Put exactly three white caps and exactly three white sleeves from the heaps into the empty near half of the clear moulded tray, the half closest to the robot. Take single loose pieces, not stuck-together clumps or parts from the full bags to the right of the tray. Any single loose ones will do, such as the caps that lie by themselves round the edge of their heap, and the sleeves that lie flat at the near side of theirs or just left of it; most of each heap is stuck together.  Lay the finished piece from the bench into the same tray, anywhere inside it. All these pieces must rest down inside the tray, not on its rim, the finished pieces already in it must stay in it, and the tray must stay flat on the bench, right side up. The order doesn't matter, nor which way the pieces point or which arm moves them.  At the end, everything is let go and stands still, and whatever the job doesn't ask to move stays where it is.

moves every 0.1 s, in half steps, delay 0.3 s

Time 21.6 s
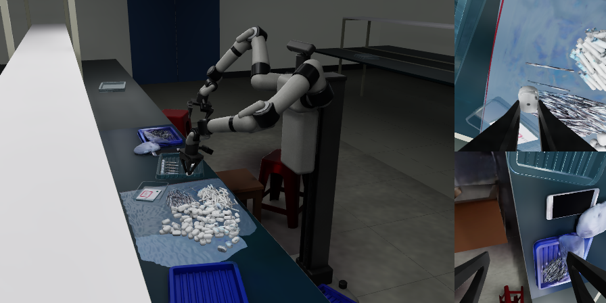C520 R461663811475597504406477473084e536555794 L459689696485599504566514427019e536609643

L480496644504490501490
L480512638504490501490
L482526634506492502490
L488542596506494502490
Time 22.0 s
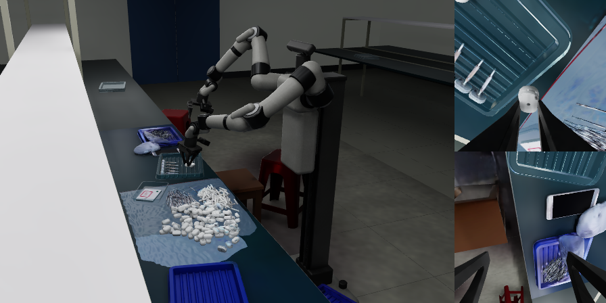C520 R461663811475597504406477473084e536555794 L456691723484598507573517433019e529615661

L495550560
L496538526
L499528508e505516521
L494508504e503516503
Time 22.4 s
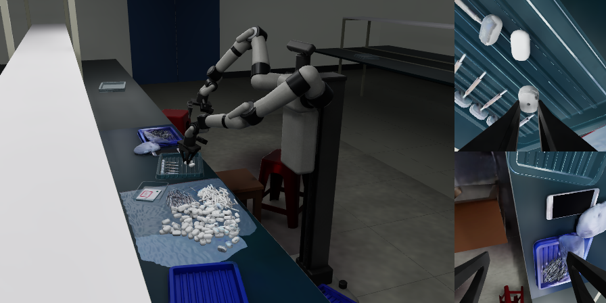C520 R461663811475597504406477473084e536555794 L453698745482598508576519437019e527618684

L499500504
L500496500500500500514
L498496495497500501512
L496494494497500501510
